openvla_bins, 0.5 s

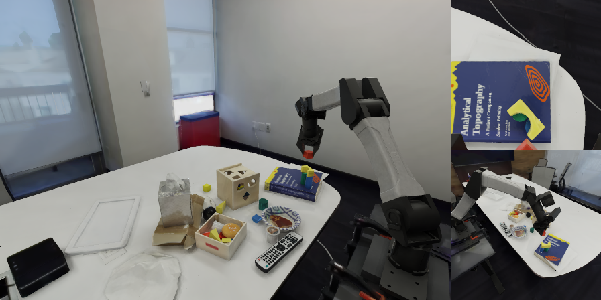R 355 16 1008, 29 58 76, 88 16 -45, 37. Camera 602, -2 -93 -36

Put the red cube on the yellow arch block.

128 128 128 128 128 128 89
